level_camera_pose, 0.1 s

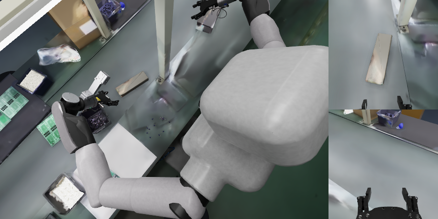R 174 723 765, -78 61 14, 16 -2 99, 70. L -284 786 266, 29 86 42, 76 5 -65, 70. Camera 873, 0 97 25, 100 0 0
R543681441422561514516498599070 L429696317529586542576505435070

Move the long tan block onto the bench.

L429698322529589536571505429070
